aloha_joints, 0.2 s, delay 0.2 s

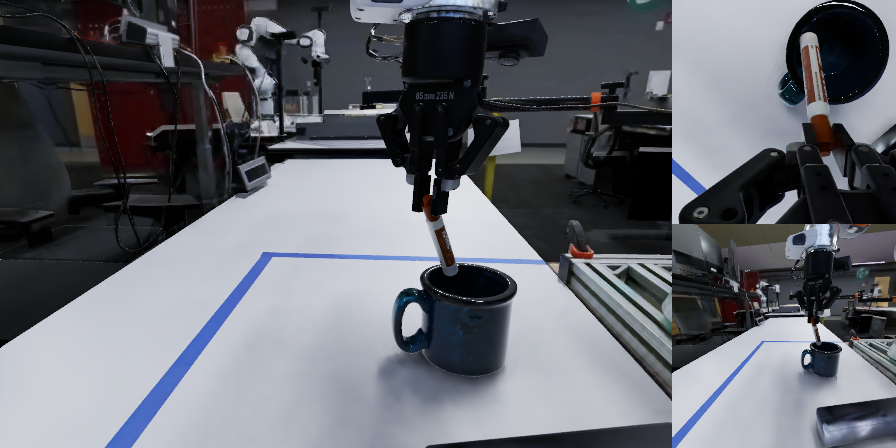R joints 10 -30 -13 -171 -6 144 -50, 322 3 188, 5 5 -100, -79 61 -1, 19. Camera 367 433 293, 12 -95 -29, -99 -11 -2
[0.166, -0.530, -0.235, -2.985, -0.104, 2.518, -0.875, 0.21]

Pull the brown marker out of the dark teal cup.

[0.346, -0.720, -0.503, -2.979, 0.037, 2.439, -1.248, 0.00]
